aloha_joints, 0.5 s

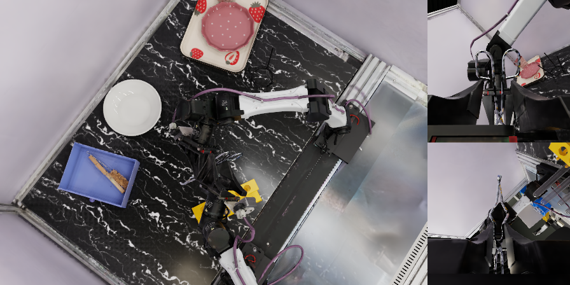R joints 40 121 116 -41 -58 87, 277 139 296, -27 89 -38, -52 -46 -72, 19. L joints -24 57 30 54 46 29, 247 80 360, 28 -90 32, -55 -43 -71, 52. Camera 162 221 1494, 11 -15 -98, -82 -58 0
[-0.420, 0.996, 0.521, 0.946, 0.797, 0.503, 0.60, 0.692, 2.114, 2.016, -0.715, -1.019, 1.525, 0.22]

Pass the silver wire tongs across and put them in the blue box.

[-0.423, 0.996, 0.521, 0.935, 0.801, 0.505, 0.00, 0.692, 2.114, 2.016, -0.715, -1.019, 1.527, 0.00]
